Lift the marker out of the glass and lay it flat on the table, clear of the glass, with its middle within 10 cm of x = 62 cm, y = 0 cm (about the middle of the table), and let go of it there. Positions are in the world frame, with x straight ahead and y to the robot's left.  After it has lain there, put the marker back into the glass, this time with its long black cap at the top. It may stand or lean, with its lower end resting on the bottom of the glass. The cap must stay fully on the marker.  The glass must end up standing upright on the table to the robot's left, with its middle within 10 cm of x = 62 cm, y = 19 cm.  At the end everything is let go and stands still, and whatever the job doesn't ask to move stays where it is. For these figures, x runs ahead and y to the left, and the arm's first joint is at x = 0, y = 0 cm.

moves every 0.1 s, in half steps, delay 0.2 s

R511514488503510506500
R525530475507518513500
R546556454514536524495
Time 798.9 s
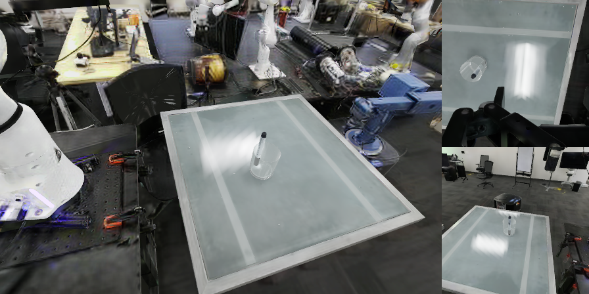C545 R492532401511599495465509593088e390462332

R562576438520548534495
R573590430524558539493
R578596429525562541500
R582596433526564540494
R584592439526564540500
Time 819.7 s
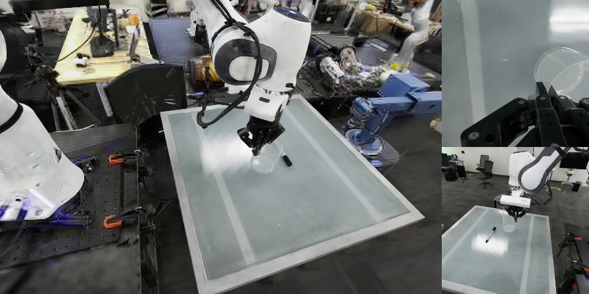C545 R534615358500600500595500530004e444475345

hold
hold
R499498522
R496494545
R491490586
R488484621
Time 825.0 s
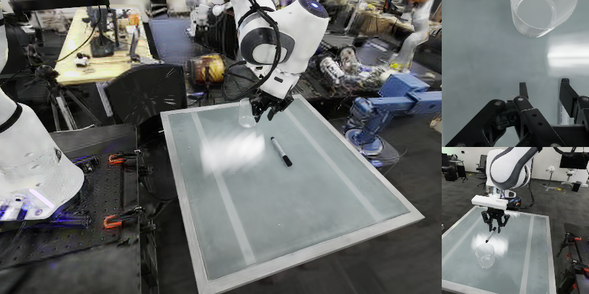C545 R546614390492596527596500528042e456486348

R599560408539498512500
R598564413539498512500
R584556434534498509500
R571546450526498507500
R549528477516498504500
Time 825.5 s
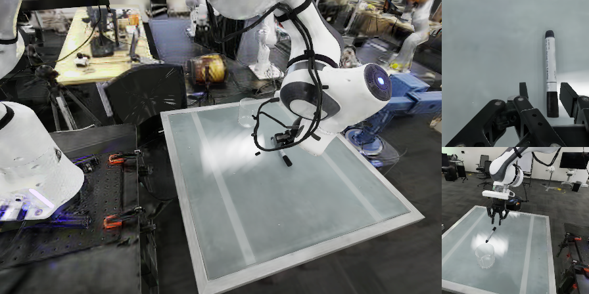C545 R561623370485586549596501528042e469499335

R531512497510498503500
R518502508
R510496508
R504496500
R502498496
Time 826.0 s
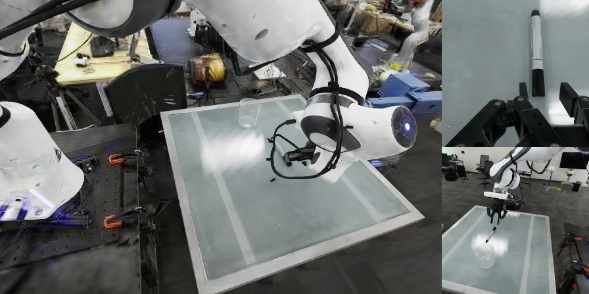C545 R567627368484582554596500529042e475509330

R501500494
R499502493
R499502493
R498502495
hold
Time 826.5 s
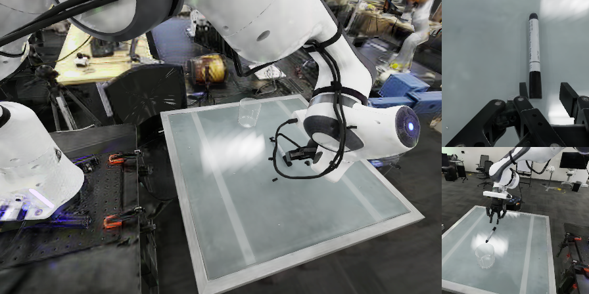C545 R567627368483582555596500529042e476510330

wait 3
R497516510
R494534519
R492546527
R493554533
R499550531
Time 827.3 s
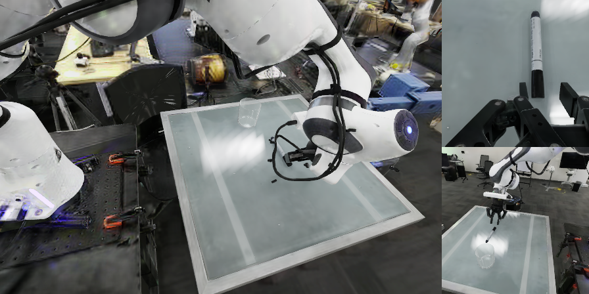C545 R566629368482581555595501530042e476512330

R507544529498504495500
R512528520499504493500
R513516514499506493500
R516508509499504493500
R514504508499504493500
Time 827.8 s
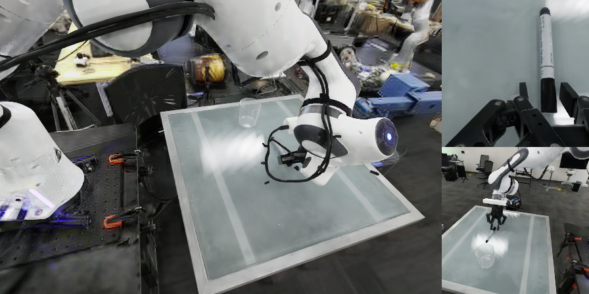C545 R564636372480581555595503530042e477515332

R512504507498504495500
R512504507498504495500
R508504507
R503504506
R498504504
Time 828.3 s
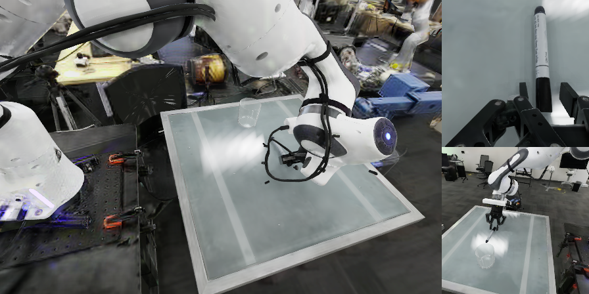C545 R566636373483582555596501529042e477515332

R497504501
R496502498
R496500498
R496498498
R496498498
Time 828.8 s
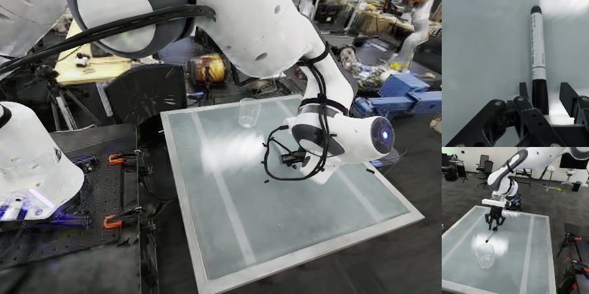C545 R566637373484582555596500528042e478515332

R496498498
R498496499
R499496497
R499496497
R499496497500500500460
R499496497500500500460
R498496499500500500460
R496498498500500500469
R496498498500500500478
R496498498500500500483
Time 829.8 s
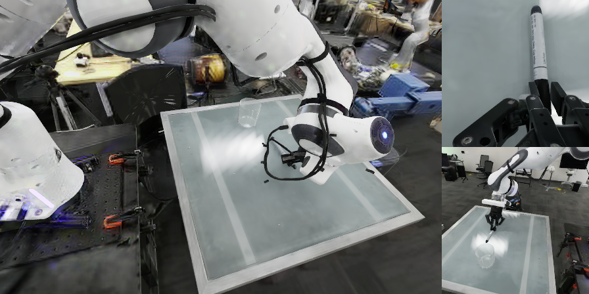C545 R566637373484582555596500528017e477515332

R496476498500500500483
R498454499500500500483
R491418513484500496490
R479388525470500493490
R467368539452498487490
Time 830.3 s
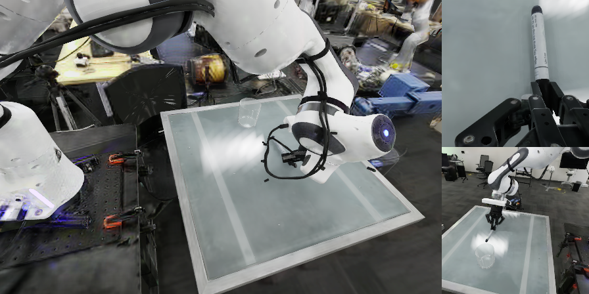C545 R566634373485582555596500528017e476512333

R457360545441496483490
R449360547436496483490
R447364542436498483490
R447378539437500481490
R451392539437500481490
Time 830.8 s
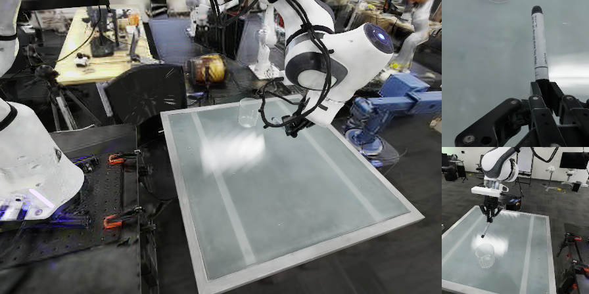C545 R562608383492596527596500529017e462492345

R451410548438500480490
R449424559438500480490
R442440568439500482490
R440450576436500483490
R441464582438500484490
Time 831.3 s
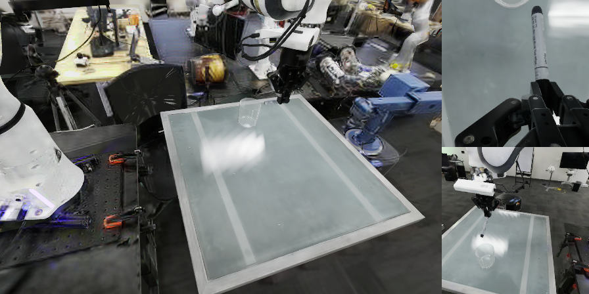C545 R552591396504599491596499529017e447482358

R447472587437500481490
R467478576448500483490
R486486563454500484490
R510490535468502487490
R526492514478502490490
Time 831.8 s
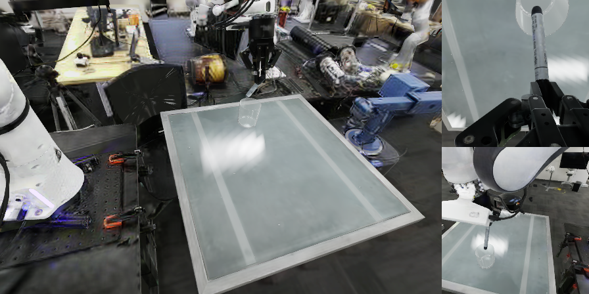C545 R536587412512591461595501531017e440482369

R533490502486502492490
R533486498489502494490
R528486499489500494490
R523486504489500496490
R520490509491498495490
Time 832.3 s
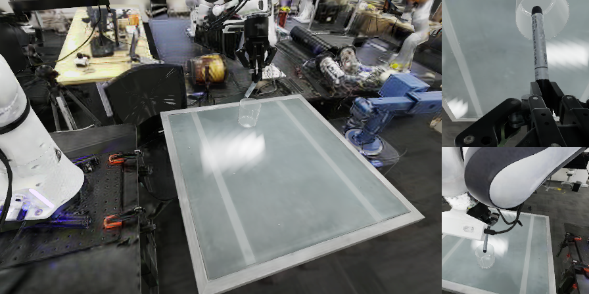C545 R537588412513589456596500529017e440485373

R516490513496500495490
R512492511
R508492507
R504492502
R501496498
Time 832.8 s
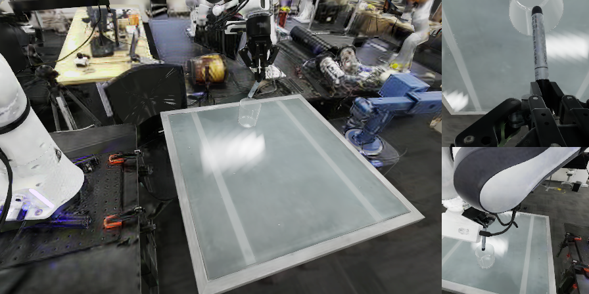C545 R539587414515587452596500530017e441487375

R496498498
R495500497
R495500497
R495500497
R495500497
R495500497
R495500497
R495500497
R496500498
R496500500
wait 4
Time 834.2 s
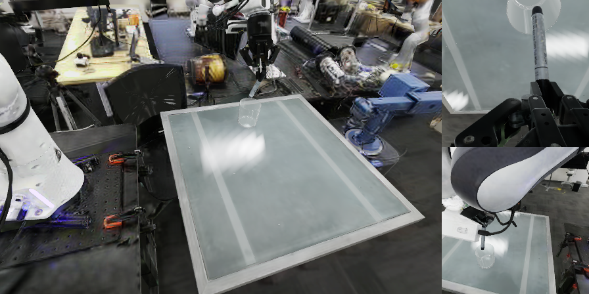C545 R539586413515587452596500529017e441487375

hold
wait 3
R502522501
R502542501
R504572502
R504594505
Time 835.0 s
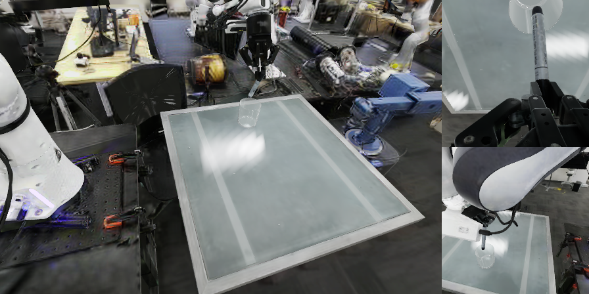C545 R539587413515587452596500529017e441487375

R509608505
R511612506
R512594507
R515574506
R515554506
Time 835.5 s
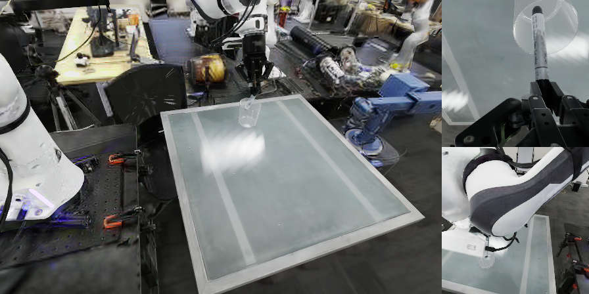C545 R537603413515587452595500530017e443491378

R517544507
R517530507
R516522504
R516516504
R516514504
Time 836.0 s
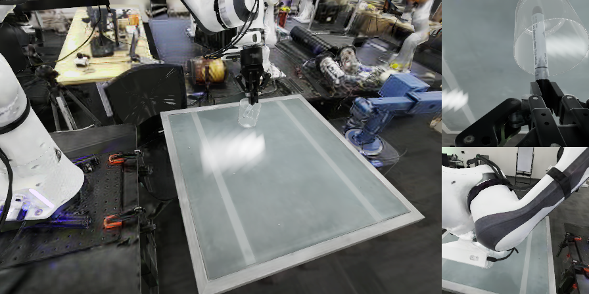C545 R537610413515586452595500530017e445494380

R516514504
R516514504
R514512503
R511510506
R510504508
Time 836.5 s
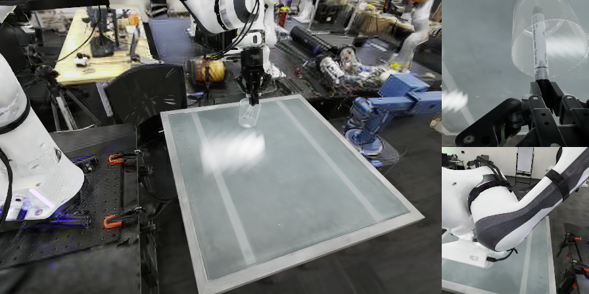C545 R538611412515587453596500530017e445494380

R505500507
R504498505
hold
hold
R497498496
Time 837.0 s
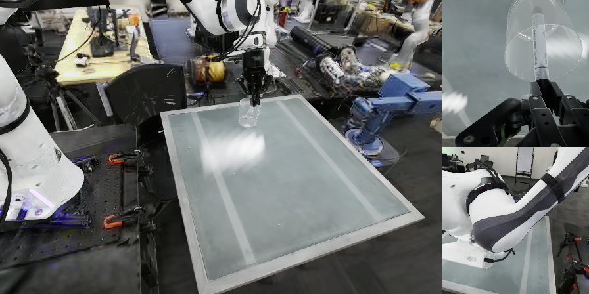C545 R539612414515587453596499530017e446496380

R497498496
R497498496
R497498496
R497498496
R497498496
R497498496
R496498498497500501533
R496498498499500502533
R498498499499498502533
R500498500500498500525
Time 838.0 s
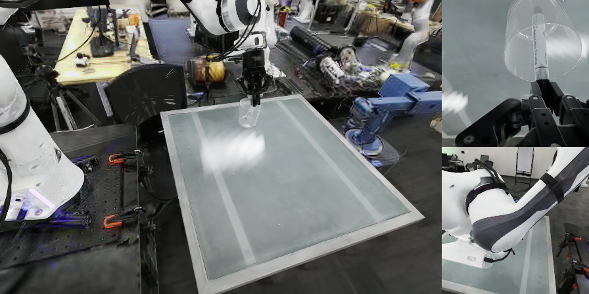C545 R539612413515587453596499529025e446496380

R498482508505498503516
R494464515511498504508
R490432526523498508500
R483404534534498512500
R482384529541498516500
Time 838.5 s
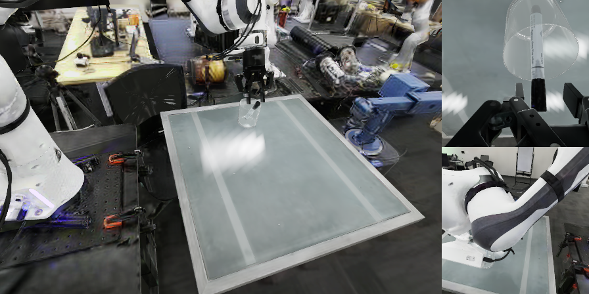C545 R540609415515588455596498529050e446494378

R480376516545498518500
R477398501537498516500
R474422493531498515500
R472460494519498511500
R470488497513498509500
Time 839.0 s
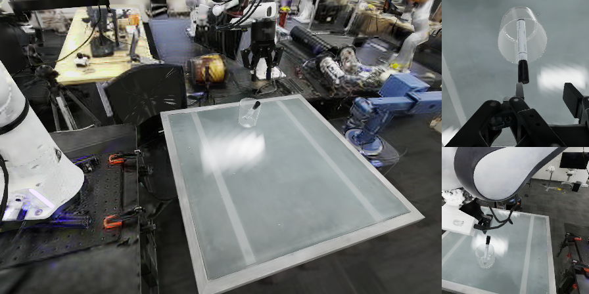C545 R541588419510596475596497529050e444485370

R473504499508498507500
R475510500508496507500
R479506500506498506500
R484504500506498506500
R489500499505498503500
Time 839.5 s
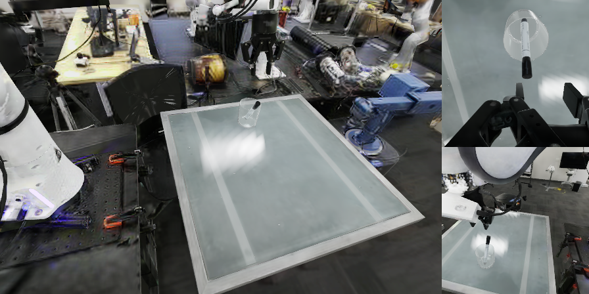C545 R539587419508597478596499529050e442482367

R494498499
hold
hold
hold
R504502500
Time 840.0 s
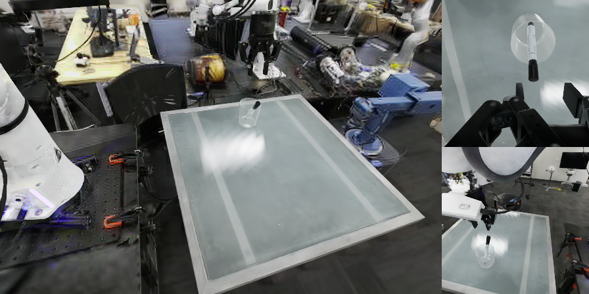C545 R537586419506598480595500530050e441481366

R504502500
R504502500
hold
hold
hold
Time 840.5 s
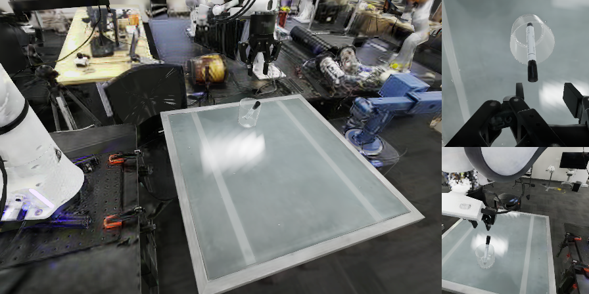C545 R537586419506598480595500530050e441481365

hold
hold
hold
hold
hold
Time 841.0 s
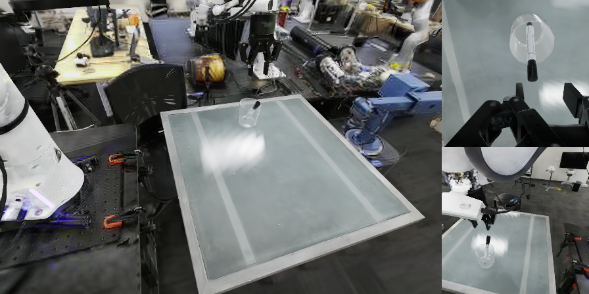C545 R537586419506598480595500530050e441481365

hold
hold
hold
hold
hold
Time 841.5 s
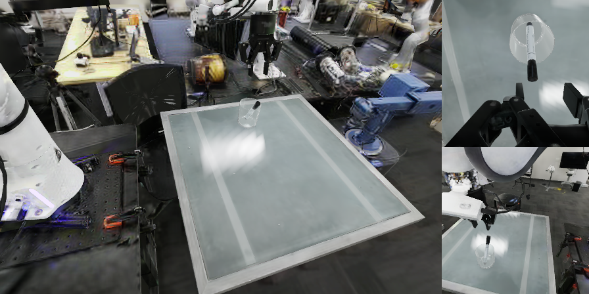C545 R537586419506598480595500530050e441481365

done
